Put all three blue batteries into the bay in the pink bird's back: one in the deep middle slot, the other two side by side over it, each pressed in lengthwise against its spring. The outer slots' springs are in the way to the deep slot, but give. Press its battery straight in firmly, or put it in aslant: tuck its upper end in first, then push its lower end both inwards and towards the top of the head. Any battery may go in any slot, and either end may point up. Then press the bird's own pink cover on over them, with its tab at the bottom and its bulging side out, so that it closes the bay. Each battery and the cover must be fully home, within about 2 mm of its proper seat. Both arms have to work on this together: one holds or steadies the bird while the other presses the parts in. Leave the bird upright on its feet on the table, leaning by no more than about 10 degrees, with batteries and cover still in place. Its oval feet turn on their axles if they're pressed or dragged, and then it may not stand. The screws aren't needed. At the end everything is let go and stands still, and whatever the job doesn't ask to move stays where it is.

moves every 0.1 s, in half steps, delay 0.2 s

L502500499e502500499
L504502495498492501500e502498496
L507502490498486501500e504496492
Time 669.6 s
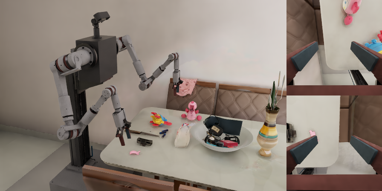C520 R482700595522597491467498405079e407686606 L571693777503600497466499406079e514674806

L511502484500482503500e507494490
L515504481500476503500e512490486
L520502477500472503500e512488483
L522502473500468503500e515486481
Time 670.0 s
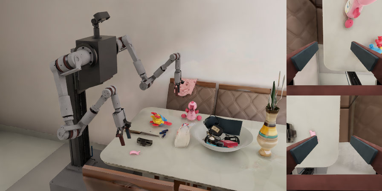C520 R482700595523597491467498405079e407686606 L574693776502600498477499403079e515672804

L524502469500464503500e517484479
L526502468500460503500e519482478
L526502465501458504500e519480475
L528500464502456503500e521476474
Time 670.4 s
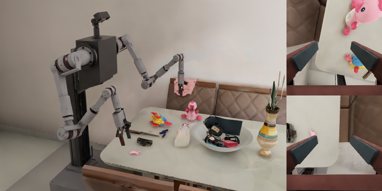C520 R482700595523597491467498405079e407686606 L579693770501600499503499400079e519669801

L528500464501454502500e521476474
L528500464501454502500e521476474
L528500464504454502500e521472474
L525496463504454502500e521472474
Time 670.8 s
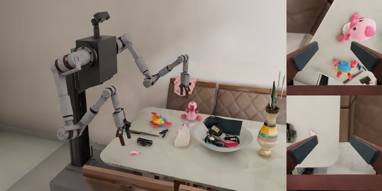C520 R482700595523597491467498405079e407686606 L585693762500600501538501407079e524664795

L524496466503454500500e518472474
L524498466503456500500e516474475
L523498467504458499500e516472475
L521496471503458498500e516474478
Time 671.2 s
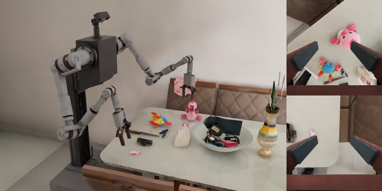C520 R482700595523597491467498405079e407686606 L591693755499600504568504427079e529657790

L518498474503460498500e513476480
L515496476504464499500e513474480
L514496479503468500500e511476481
L514498482502472499500e508480484
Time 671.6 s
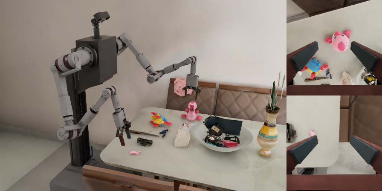C520 R482700595523597491467498405079e407686606 L596692750499600507588504452079e532651786

L508498484503476498500e505486486
L505500486502480499500e504488489
L504500489500486500500e502492493
L502500493500492500500e501496494
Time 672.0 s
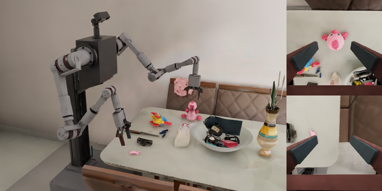C520 R482700595523597491467498405079e407686606 L599691747499600510596504471079e534647782

Le499502498
L498504497
L497504500
L497502500
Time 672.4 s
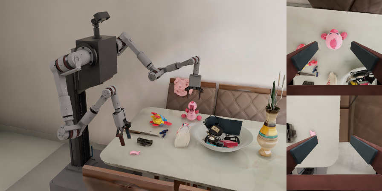C520 R482700595523597491467498405079e407686606 L600690745499599510597503476079e534646782

L498502497
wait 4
L497520500e495510504
L494554499498502501500e486526508
L493560500e484528509
L496532501e492514506
L498506501
hold
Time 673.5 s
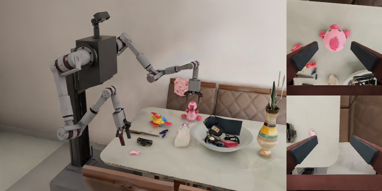C520 R482700595523597491467498405079e407686606 L598699744498600509597504475079e532649782

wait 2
L502518503e496508505
L504552509e488522514
L501558512500502500500e487524515
L497530510e492516509
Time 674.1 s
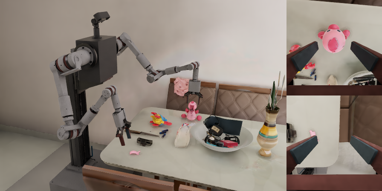C520 R482700595523597491467498405079e407686606 L599702744499600508597503475079e532650783

L498508504
L500500500
hold
hold
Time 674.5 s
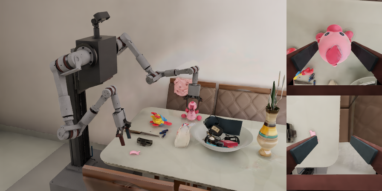C520 R482700595523597491467498405079e407686606 L599709746498600509597504474079e530653785

R500500500500500500460 L500496500500500500492
R500500500500500500460 L502490499500500500492
R500500500500500500460 L500490497499500498460
R500500500500500500479 L499494498499500498460
R500500500500500500494 L498498501500500500460
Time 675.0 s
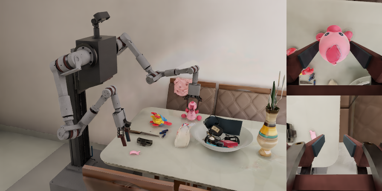C520 R482700595523597491467498405041e407686606 L599707746499600509596503474068e531653785

L500498500501500502460
L500498500500500500460
Re495496486
R505490506e507494487 L500490500e509494508
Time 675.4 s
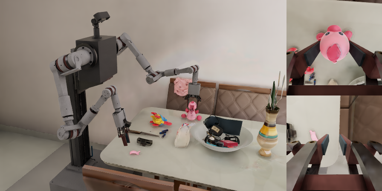C520 R482700595523597491467498405027e407686606 L599707746499600509596503474064e531653785

R507482510 L500480500e513488507
R511478514 L501476502
R511478517 L502476499
R512478516 L502476499
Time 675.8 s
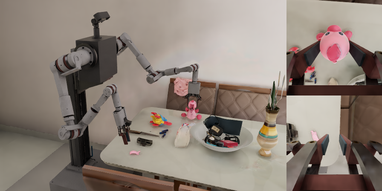C520 R483697597522597491468498405027e409685604 L599704746499600508596503474064e532652786

R512478516 L500476500
R507486510 L502486499
R504496502e501496489
hold
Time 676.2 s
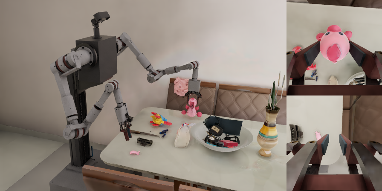C520 R485693600522597491468498405027e415684604 L599700746499600509596503474064e533650785

hold
hold
hold
L490496500493500508490e501498502
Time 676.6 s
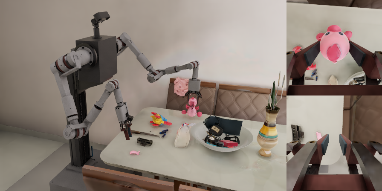C520 R485693600522597491468499405027e416684604 L599699746499600509596503474064e533650785

L465484494478500524490e505494504
L443462485462504536490e506492505
L440440481451508538490e506492508
L451432482450508530490e505492506
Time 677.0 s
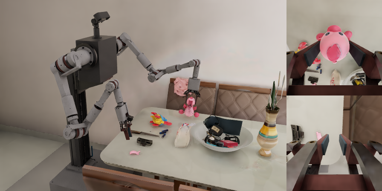C520 R485693600522597491468499405027e415684604 L593697745486599497595512472064e534649786

L473450491466506518490e504494502
L492480496488502507490e503496500
hold
hold
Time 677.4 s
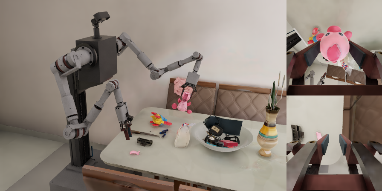C520 R485693600522597491468499405027e415684604 L584686742467590471590521462064e534648787

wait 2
L488506494492502503490e493510500
L458518474474506512490e474534499
L424526460453508521490e452558496
L404528457438506525490e428576495
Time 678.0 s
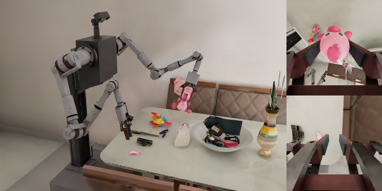C520 R485693600522597491468499405027e415684604 L582686740464587466589521460064e533650787

L402520464429500522490e414582496
L409512484431496518490e406580496
L427506500437490513490e412566497
L446504508450486508490e425550497
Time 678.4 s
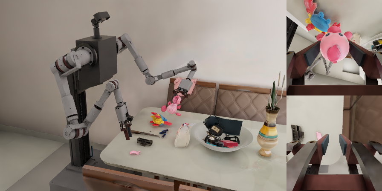C520 R485693600522597491468499405027e415684604 L563690732451555432585511448064e519664786

L467504510472490503490e452530499
L489502506491496502490e483510501
hold
hold
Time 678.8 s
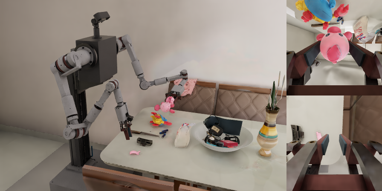C520 R485693600522597491468499405027e415684604 L553690733454529416588500452064e505674786

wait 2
R502502503500498500500e501500502
R514506509503492500500e506502508
R527512519503484500500e515502516
R539518528504476502500e520504523
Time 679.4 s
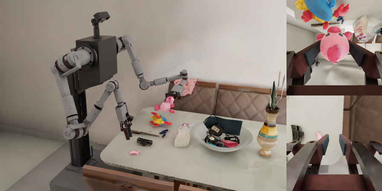C520 R486693600523597491469499405027e416684604 L553690733454529416588500452064e505674786

R550524540506468501500e526504531
R559528548507462500500e528504537
R565532559507458500500e532502541
R569534568509454498500e535502546
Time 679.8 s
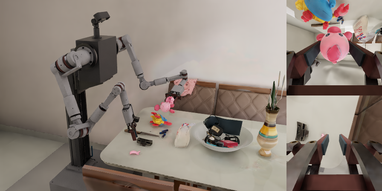C520 R496698607523597499490502401027e420684609 L553690733454529416588500452064e505674786

R571536577508450497500e536500550
R573536585508448494500e537498555
R570536592508448494500e537496555
R568536599507448492500e537494555
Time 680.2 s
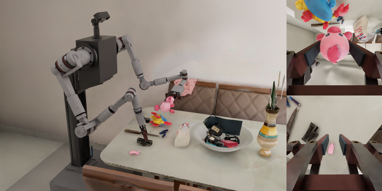C520 R511705622523596513527507404027e428684619 L553690733454529416588500452064e505674786

R562534601506448491500e534492554
R556534603506450491500e531490554
R548530602506452491500e529490551
R540526598503456490500e526488548
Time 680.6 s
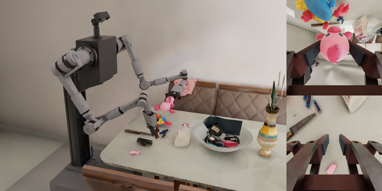C520 R526713643522594527563507423027e435683631 L553690733454529416588500452064e505674786

R534522587503462490500e522488541
R527518578504466492500e520490535
R520514563502472493500e515490529
R514510547501480494500e510494523
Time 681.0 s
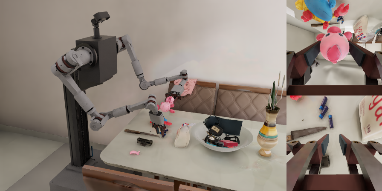C520 R534719662519592536585503447027e440681640 L553690733454529416588500452064e505674786

R506504528500490497500e504496512
R503500510e501500504
hold
hold
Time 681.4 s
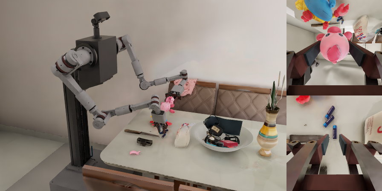C520 R537720671517591539591501458027e442680644 L553690733454529416588500452064e505674786

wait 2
R504514502e496502501
R510538507e495502504
R509542508e494504505
R502520506e495502504
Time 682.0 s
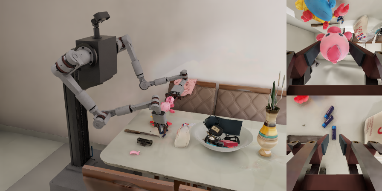C520 R538722671518591539591500458027e442679644 L553690733454529416588500452064e505674786

R500504503
hold
hold
hold
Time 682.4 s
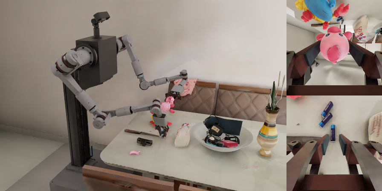C520 R539726672517591539591500458027e442680645 L553690733454529416588500452064e505674786

R500510500e494502502
R501528504e490506503
R498532507e487506503
R497516502e491504502
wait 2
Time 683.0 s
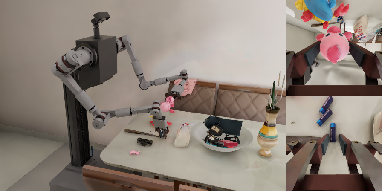C520 R539730673518591539591500458027e441680645 L553690733454529416588500452064e505674786

hold
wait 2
R498502501500502500482
R498502501500502500482
R497502500500500500489
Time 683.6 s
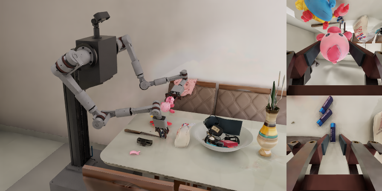C520 R539730673518590539591500458024e441680645 L553690733454529416588500452064e505674786

hold
R499488498e501502479
R500476500e506500475
R501486494497500500506
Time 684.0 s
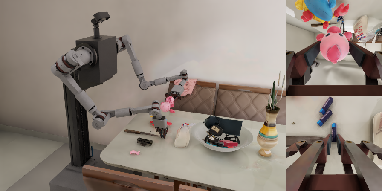C520 R539730674518590539591500458013e441680645 L553690733454529416588500452064e505674786

R502484499
R500476500
R500484500
R502496499
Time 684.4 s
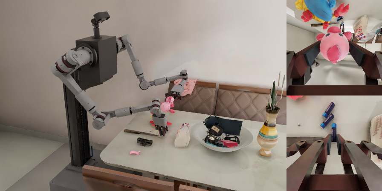C520 R538726674517591539591500458013e441680643 L553690733454529416588500452064e505674786

Re500500487
Re500500487
hold
hold
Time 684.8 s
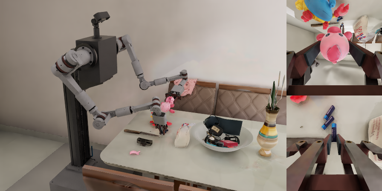C520 R538725674517591539591500458013e442680642 L553690733454529416588500452064e505674786

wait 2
R508472514503502498500e511494501
R524400545509504496500e536480510
R530328573512506493500e559462518
R522296589514506489500e568452523
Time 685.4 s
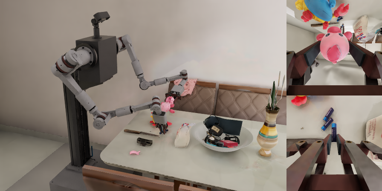C520 R539720675518590540590501457013e444679642 L553690733454529416588500452064e505674786

R507316578511504489500e558454523
R498382550507502492500e539468515
R497454520e515488506
R498492504
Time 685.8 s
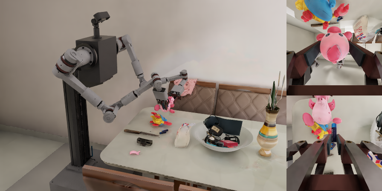C520 R543682692526584547588500453013e456671646 L553690733454529416588500452064e505674786

hold
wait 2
R510496540e506494511
R529490627508500497500e516482538
R529486687511500494500e518476557
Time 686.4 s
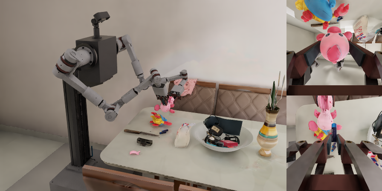C520 R543678695526584548588499453013e458669648 L553690733454529416588500452064e505674786

R513490651508500497500e514478547
R502494569e507490522
R499500511
hold
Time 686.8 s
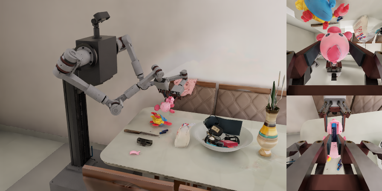C520 R547676725529580553588499452013e460665656 L553690733454529416588500452064e505674786

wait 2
R504510505e497504502
R511530514504502499500e485512504
R509534516e481516505
R500520507e490508503
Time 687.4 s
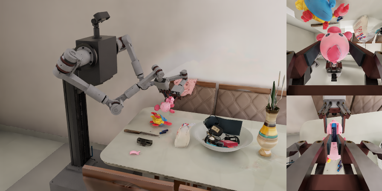C520 R548677726530579553587500451013e460665657 L553690733454529416588500452064e505674786

R498504501
hold
hold
hold
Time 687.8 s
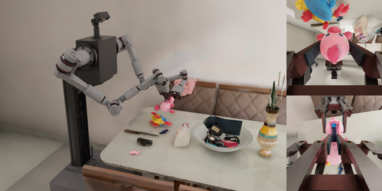C520 R549681727530579554587501451013e458667657 L553690733454529416588500452064e505674786

R503506508502500499500e494504502
R512518519502498496500e492504506
R510522520e493504508
R503514510e497502502
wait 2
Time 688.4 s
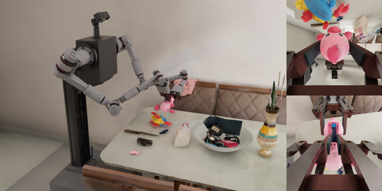C520 R551684730531578555587499451013e457667658 L553690733454529416588500452064e505674786

hold
hold
R500500500500500500514
R500500500500500500507
Re512500466
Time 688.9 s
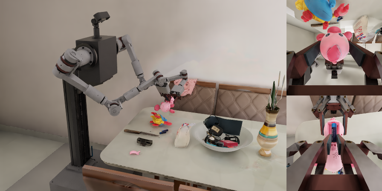C520 R551684730531578555587499452015e457667657 L553690733454529416588500452064e505674786

Re516498458
R500498493490500503500
R495492494484500509500
R498488497483500511500e553454477
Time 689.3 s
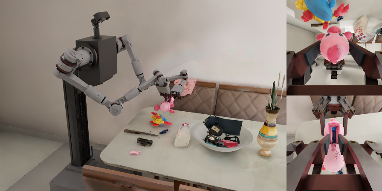C520 R551685730530579553588499452021e460666654 L553690733454529416588500452064e505674786

R500488497482500509500e555448476
R501490492482500509500
R498488494482500509500
R498490494480500510500
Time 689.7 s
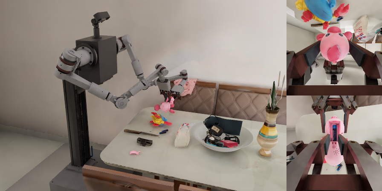C520 R550682729524587543588499452021e468657654 L553690733454529416588500452064e505674786

R500490493480502510500
R504492495491502504500
R506498498e512488483
R504502495e510494480
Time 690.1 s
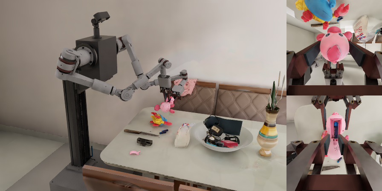C520 R548680729517594531588500453021e475648658 L553690733454529416588500452064e505674786

R504502492
R504500495
R504502495
R502502496
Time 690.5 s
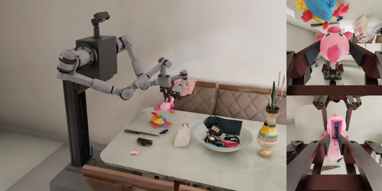C520 R548680729516594530588500453021e476647657 L553690733454529416588500452064e505674786

hold
hold
hold
hold
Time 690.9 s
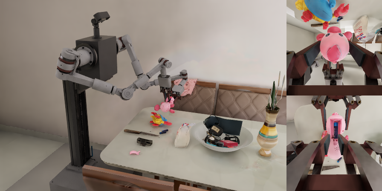C520 R548681728517594530588500453021e476647656 L553690733454529416588500452064e505674786

R502502499500500500480
R502502499502500499480
R502504499503500498491
R503506498
